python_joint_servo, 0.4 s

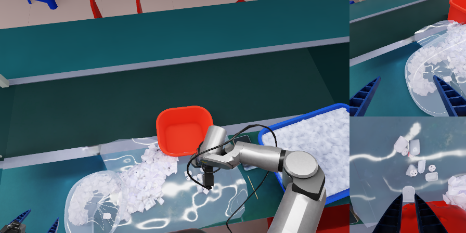R joints -76 -61 83 -101 100 -67 -23, 371 -198 81, -1 0 -100, 13 99 0, 21. L joints 31 25 56 -124 -88 -77 -35, 251 418 207, 76 -31 -57, -40 -92 -4, 102. Camera 142 -36 1115, 42 -7 -90, -16 -99 0
right.servo_j([-1.332, -1.065, 1.446, -1.762, 1.740, -1.176, -0.399])
right.gripper.move(0.021)
left.servo_j([0.537, 0.432, 0.976, -2.163, -1.532, -1.341, -0.605])
left.gripper.move(0.102)

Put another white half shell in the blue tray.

right.servo_j([-1.360, -1.270, 1.379, -1.691, 1.579, -1.230, -0.496])
right.gripper.move(0.000)
